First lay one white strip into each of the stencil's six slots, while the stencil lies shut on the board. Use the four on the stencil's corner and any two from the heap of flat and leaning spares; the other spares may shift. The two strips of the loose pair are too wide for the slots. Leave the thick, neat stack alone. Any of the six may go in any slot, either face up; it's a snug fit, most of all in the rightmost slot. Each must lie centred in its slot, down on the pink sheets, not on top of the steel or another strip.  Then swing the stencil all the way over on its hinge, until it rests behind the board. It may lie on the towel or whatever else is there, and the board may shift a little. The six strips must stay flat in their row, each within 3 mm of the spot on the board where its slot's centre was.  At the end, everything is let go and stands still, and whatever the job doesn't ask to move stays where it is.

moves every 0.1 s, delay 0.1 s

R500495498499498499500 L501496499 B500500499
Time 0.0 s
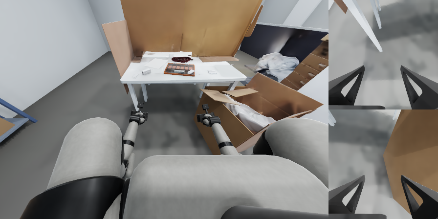C546 R588663382514568572598480500089e576607266 L447658385488566574598521497089e456606267

R504490496498496498500 L502492498499500499500
R504482493496493497500 L503484497498499499500
R506478488493491496500 L504479496497499499500
R506470485492488495500 L505471495497499498500
R507465484491486494500 L506467494496499498500
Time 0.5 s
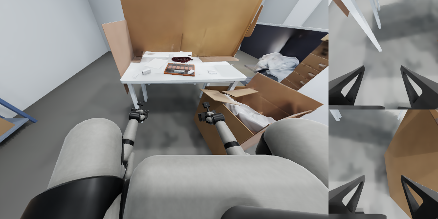C546 R588654379508571569597477512089e584604264 L450650384489568572598519497089e456606267

R508462484491485494500 L506465494496499498500
R507461484491485494500 L504464494496499498500e504499506
R508458486492485493500 L504461496497499499500e505498509
R507459486492485493500 L509462497497499497500
R508460484491485493500 L510463497497499496500
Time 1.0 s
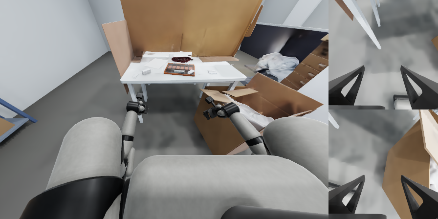C546 R588636371497581558587474541089e603592262 L453633380490574567599516497089e456605269

R507460484491485493500 L509462497497499497500
R508458485492486493500 L508461497497500497500
R508458485492486493500 L508461497497500497500
R509459484491486493500 L507461496497499498500
R509456486492486493500 L508461496497499498500
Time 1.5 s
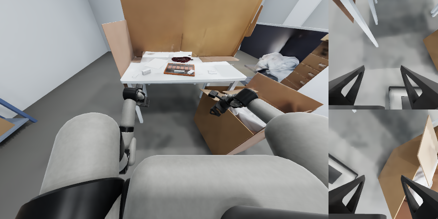C546 R590616361491591541568476569089e618566263 L459613377494578562599510497089e457600276

R507453486492485493500 L504462497500501498500
R505467492496491495500 L498474497498499500500
R505481498499498497500 L500485497496498501500
R503477493496494497500e502453500 L502480496497499499500
R503481493496494498500e502455500 L505483495496499499500
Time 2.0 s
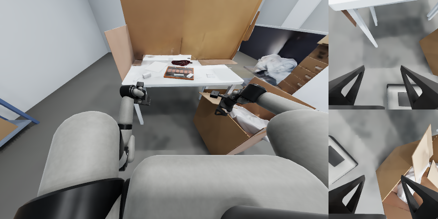C547 R589615356490594532555478581089e622554263 L459612376495579561600508498089e455599277

R510462495497492495500 L505474496499500499500
R509470498498495496500 L504479496496499499500
R509466493496492495500 L504475496498500498500
R504476494497494497500 L505480495495499499500
R508468491495492495500 L505475496498500499500
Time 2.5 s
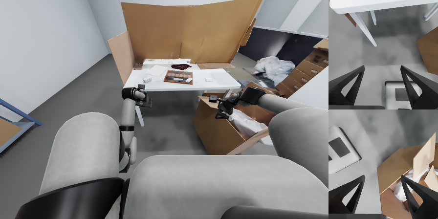C546 R588613355490597524543483588089e620544266 L459611378497581559600506497089e455595280

R506474495497494497500 L505479495495499499500
R508466494496492495500 L504475496498500498500
R508474496497495496500 L504481496497499499500
R506484498499498498500e498469502 L502488496495498500500
R507475495497494497500e499460501 L504481495497500499500
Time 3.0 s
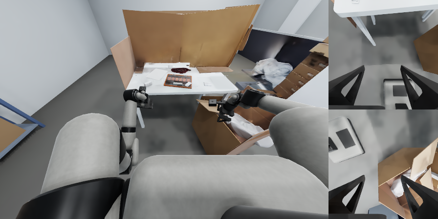C547 R586621346492598516532488594089e618547260 L459620373498582557600504498089e455602275

R505475496497494497500 L504481495496499499500
R507461499498492495500 L505474497499500499500
R506472497498494496500 L505480496496499499500
R507468493495492496500 L505476495498500498500
R505476494497494497500 L504480495495499499500
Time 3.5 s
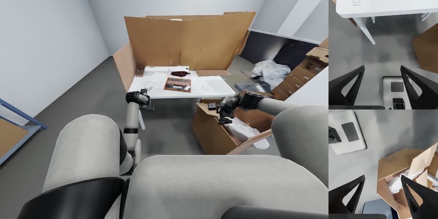C546 R591623346494599509519493598089e623544264 L465623373498584554600502500089e463601276

R507469492496492496500 L505475496498501499500
R508475495497494496500 L505479495495499500500
R508477494496495496500 L503480495495499500500
R507476495496495497500 L505480495494499499500
R503482496498496498500 L503485496496499499500
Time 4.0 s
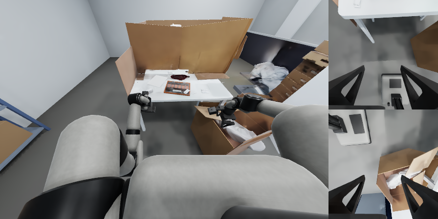C546 R593626343498600502507499600089e622545264 L468627374500586551600501499089e464603277

R503490499e499484501 L502491497497499500500
R503496499 L500497497e499497499
R504496502 L500501497e498502499
R504495505 L500502498e497504499
R505495504 L500502498e497504500
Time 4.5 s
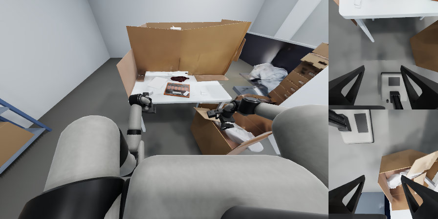C546 R592628337499600499505501600089e622544260 L468628370500587549600500500089e465601273

R504497503 Le497504500
R503497502 Le497504500
R502498501 Le497504500
Le497504500
Le497504500
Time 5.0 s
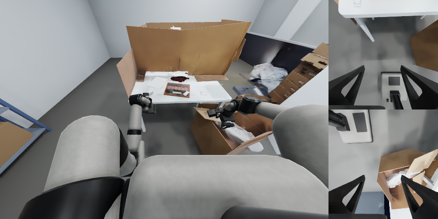C546 R593628338499600500505500600089e621544261 L468628369500587549600500500089e465601274

Le497504500
B505501500
B510501499
B515502499
B518503499
B519503499
B519503499
B519503499
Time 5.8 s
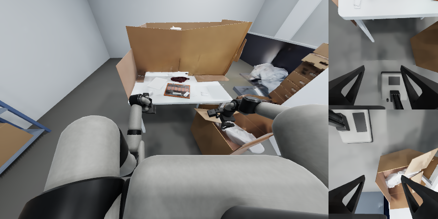C547 R593629341499600500504500600089e622545263 L468630370499588548600500501089e466603274

B519504499
B519504498
B519504499
B519503499
B519503499
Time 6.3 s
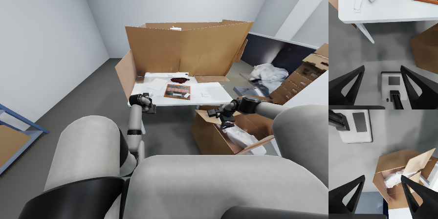C547 R591635340499600500507500600089e618551262 L466636372500588548600500498089e462609277

B518503499
B518504498
B518504498
B519504499
B519503499
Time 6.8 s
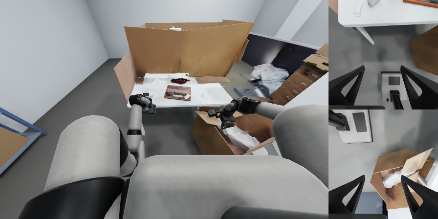C546 R590630338499600500504500600089e619546260 L464631367499588548600500501089e462604272

B519503499
B519503499
B519503499
B519504498
B519504498
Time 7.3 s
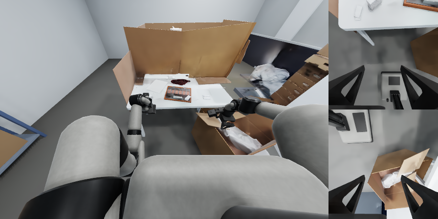C547 R588632340499600500505500600089e617548262 L463633369499588548600500500089e461606274

B519504499
B519503499
B519503499
B519503499
B519503499
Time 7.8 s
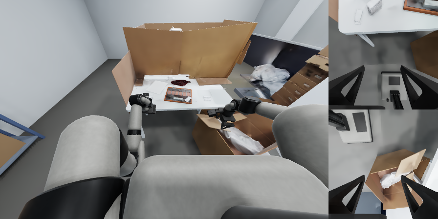C547 R589630339499600500506500600089e617546262 L464632371500588548600500499089e461604275

B519504498
B519504498
B519504499
B519503499
B519503499
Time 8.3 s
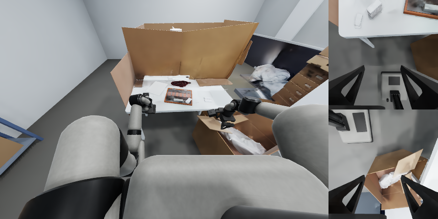C547 R593631339499600500505500600089e622547261 L467632369499588548600500500089e465605273

B518503499
B518504499
B518504499
B519504498
B519503498
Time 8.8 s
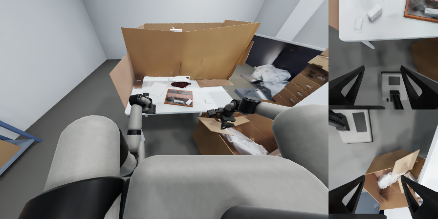C547 R590632337499600500506500600089e618548259 L465633368500588548600500499089e462606272

B519503499
B519503499
B519503499
B519504499
B519504499
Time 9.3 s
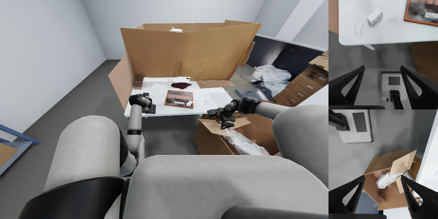C547 R592629334499600500506500600089e620545256 L467630365500588548600500499089e464603269

B519504499
B519503498
B519503498
B519503499
B519504499
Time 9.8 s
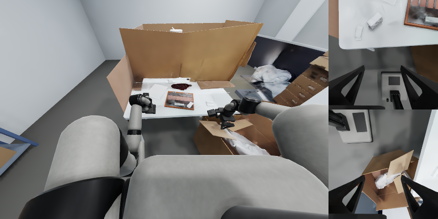C546 R589628339499600500505500600089e617544262 L463629370500588548600500500089e461602274

B519504499
B519504499
B519503498
B519503498
B518503499
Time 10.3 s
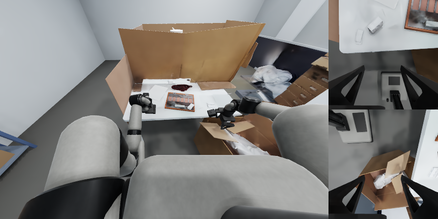C546 R591634343499600500504500600089e620550266 L466635373499588548600500501089e463608277

B518503499
B518504499
B519504499
B519504499
B519503498
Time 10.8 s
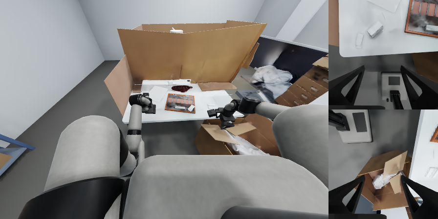C546 R590628340499600500505500600089e619544262 L465629370500588548600500500089e462602274

B519503499
B519503499
B519504499
B519504499
B519504499
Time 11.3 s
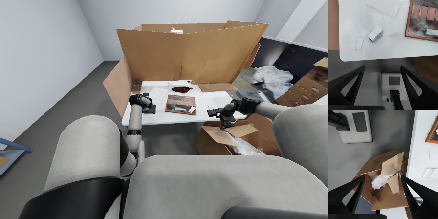C546 R592631343499600500504500600089e621547265 L466632372499588548600500501089e464605277

B519503498
B519503498
B519503499
B519504499
B519504499
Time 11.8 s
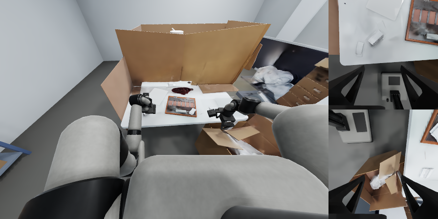C546 R594629337499600500506500600089e622545259 L469630368500588548600500500089e466603273

B518504499
B518503499
B518503498
B519503499
B519503499
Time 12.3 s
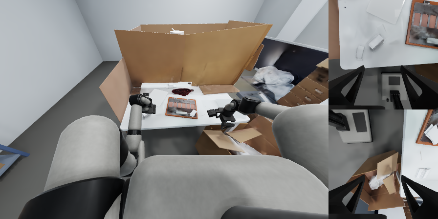C546 R592629343499600500505500600089e621545265 L467630373499588548600500500089e464603277

B519504498
B519504498
B519504499
B519503499
B519503499
